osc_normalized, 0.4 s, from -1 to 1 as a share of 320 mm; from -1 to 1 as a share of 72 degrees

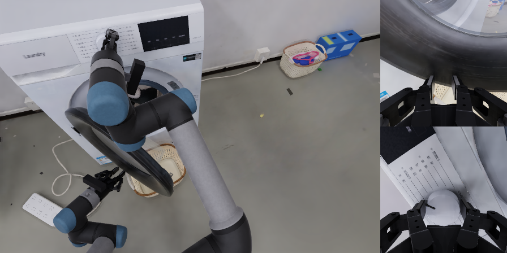R 627 -23 807, 97 1 -23, -20 52 -83, 54. L 463 119 271, 65 -60 -47, -68 -74 0, 28. Camera 78 -111 1196, 49 -14 -86, -28 -96 0

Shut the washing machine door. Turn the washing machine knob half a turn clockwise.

[0.000, 0.000, 0.000, 0.419, 0.004, -0.099, -0.27, 0.047, -0.056, 0.001, 0.005, 0.000, 0.049, 0.34]
